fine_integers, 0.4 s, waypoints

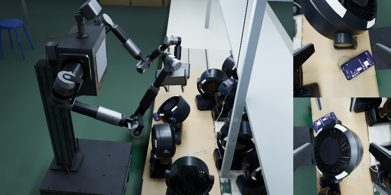R 501 -64 317, 16 42 -89, 99 -8 14, 81. L 508 57 235, 1 -53 -85, -99 9 -7, 82. Camera 501 -1561 1284, -8 82 -56, 99 10 0
50111,-6438,31742,-20822,-19858,-6207,8120,50827,5734,23549,18122,-20278,5830,8200

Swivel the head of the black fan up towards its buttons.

done
